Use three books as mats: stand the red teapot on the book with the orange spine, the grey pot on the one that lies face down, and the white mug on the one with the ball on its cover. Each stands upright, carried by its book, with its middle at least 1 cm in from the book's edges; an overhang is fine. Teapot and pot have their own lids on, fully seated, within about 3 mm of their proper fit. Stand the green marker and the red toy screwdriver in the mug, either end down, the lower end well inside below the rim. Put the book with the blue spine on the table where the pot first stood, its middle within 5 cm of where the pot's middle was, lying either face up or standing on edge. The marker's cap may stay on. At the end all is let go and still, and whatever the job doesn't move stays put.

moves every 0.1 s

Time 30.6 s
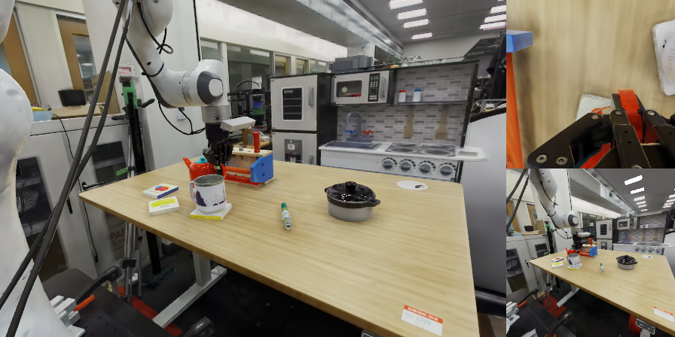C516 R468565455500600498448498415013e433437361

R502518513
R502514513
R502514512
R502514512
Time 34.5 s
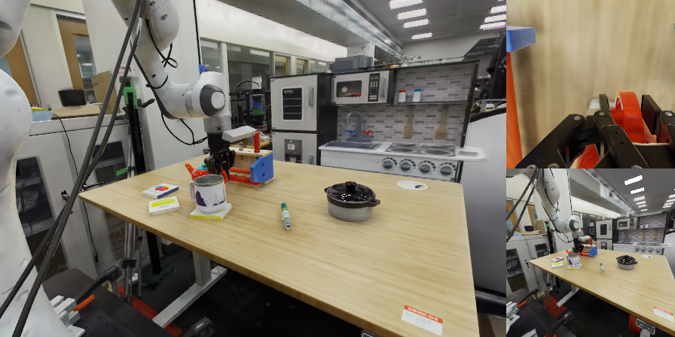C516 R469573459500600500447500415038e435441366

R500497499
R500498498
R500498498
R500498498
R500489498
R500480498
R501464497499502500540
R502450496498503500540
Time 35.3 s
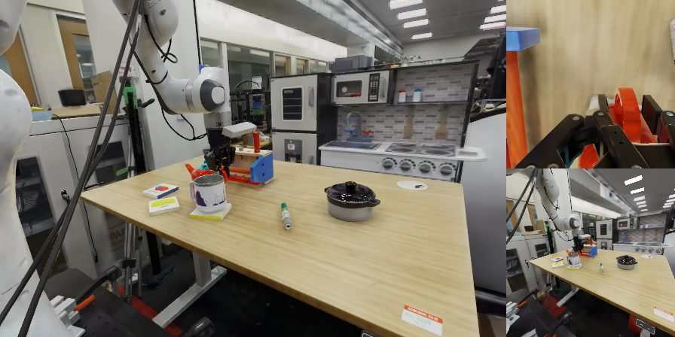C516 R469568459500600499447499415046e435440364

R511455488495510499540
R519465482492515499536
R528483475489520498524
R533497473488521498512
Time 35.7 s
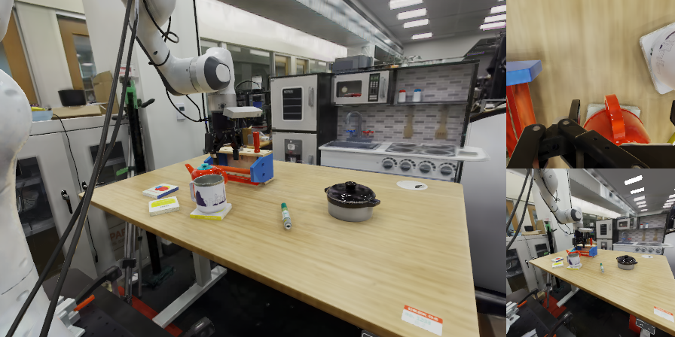C516 R475556452499600490434492425088e434437360

R536506474487522497500
R537512476487521496500
R527513488491515497500
R527515489491515496500
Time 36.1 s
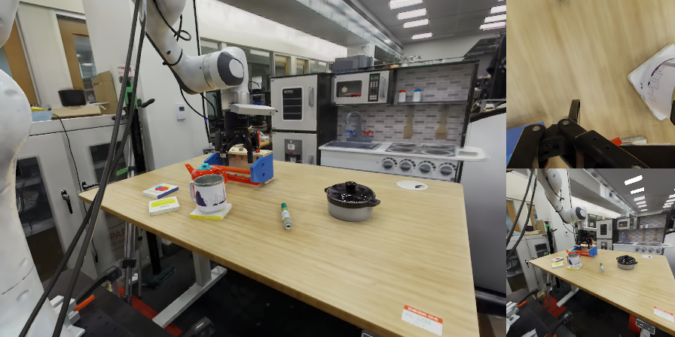C516 R485557443499598479420486441088e436438362

R529515487490516495500
R523513491492512496500
R528513489491513495500
R531513486490515495500
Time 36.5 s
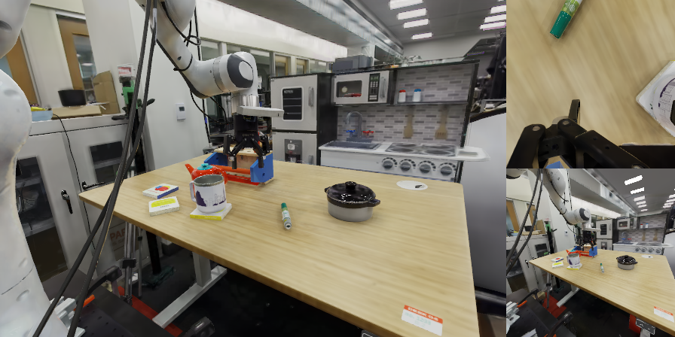C516 R493559437499595469412485456088e439442365

R525511490492512496500
R529513488491514495500
R532514486490515493500
R524513491492512494500
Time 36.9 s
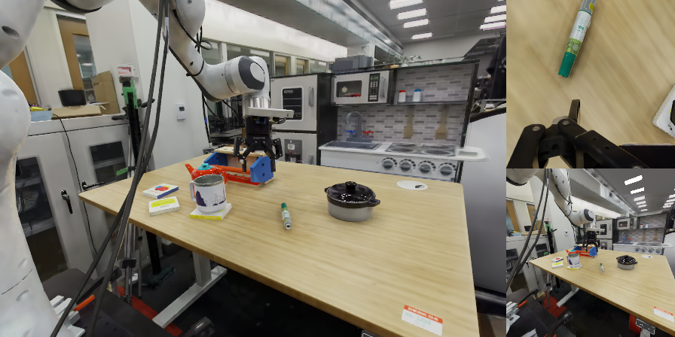C516 R501560431498592461405486471088e441446367

R527515490491512493500
R527516489490513493500
R523514491492511494500
R523516493492510494500
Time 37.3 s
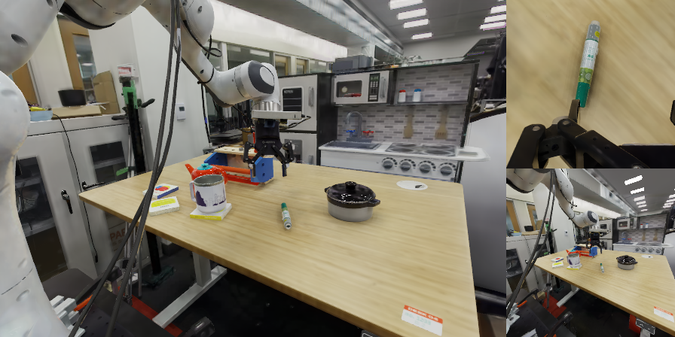C516 R508562425498588453402490486088e444451371

R521516495493509494500
R518515496493508494500
R516515498494507494500
R513514499495505495500
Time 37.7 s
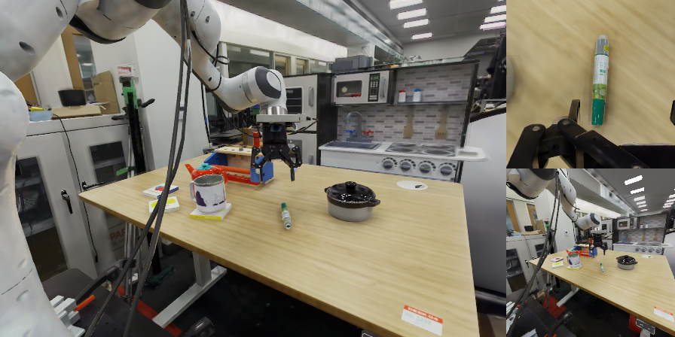C516 R513565422498585447400495495088e446456373

R511513501496504496500
R509513501497503497500
R508513502497503497500
R508513501497503497500
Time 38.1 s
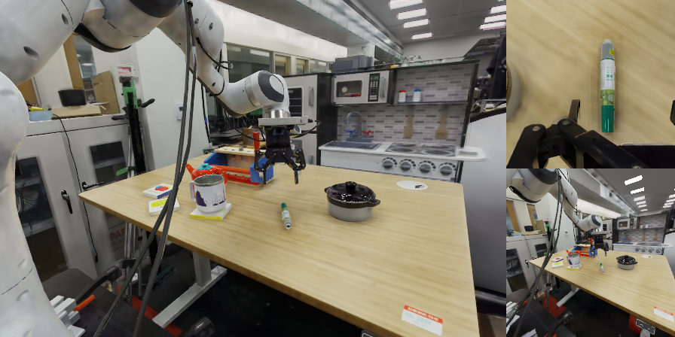C516 R515567421498583444400498500088e447459375

R507513502497503497500
R506511503498501498500
R505510504
R503508505
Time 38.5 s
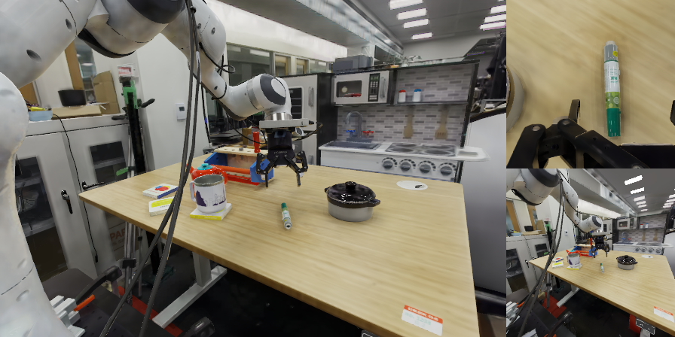C516 R516568420498582443400499503088e448461376

R502507505
R502506505
R502506505
R501506504
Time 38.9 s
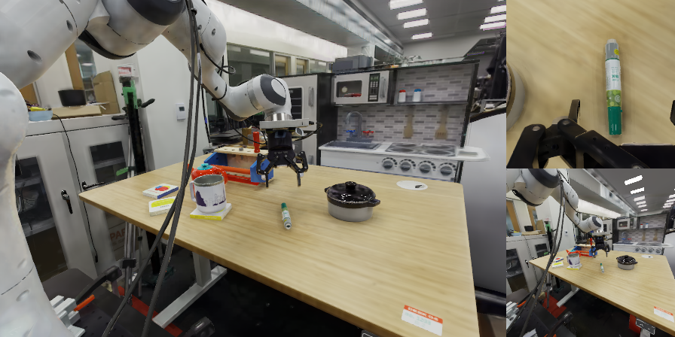C516 R517569421498582443400499502088e448462376

R501505503
R500503502
hold
hold
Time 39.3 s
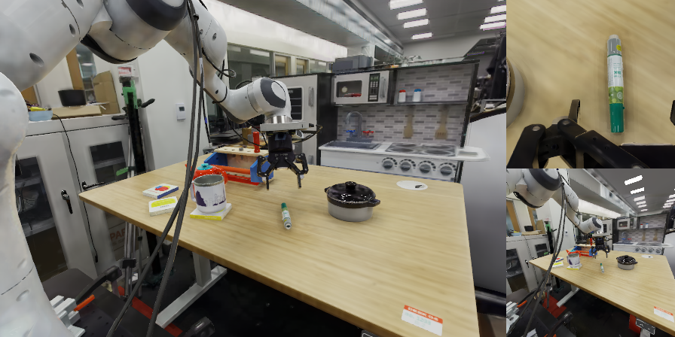C516 R517570421499582443400500502088e448464377

R499498500
R499498499
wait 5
R498499499
R498499499
R498499499
R498499499
R498499499
R498499499
hold
hold
hold
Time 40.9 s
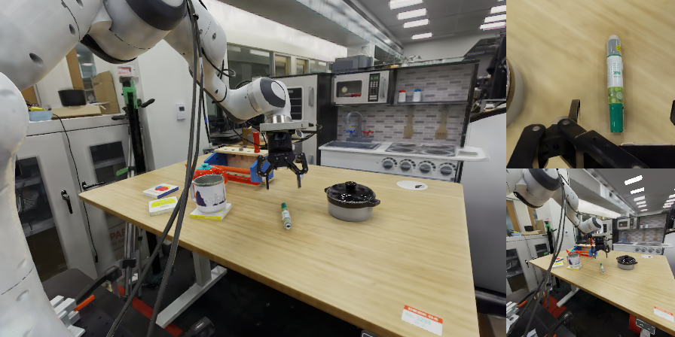C516 R517570421499582442400500502088e448464377

hold
hold
hold
hold
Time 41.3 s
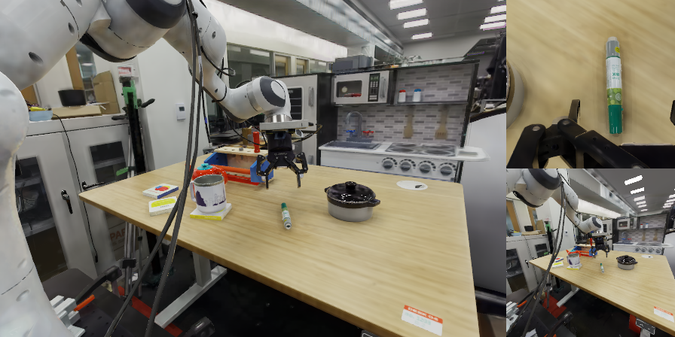C516 R517570421499582442400500502088e448463377

hold
hold
R501510501500500500460
R501519501500500500460
R502530501500500500460
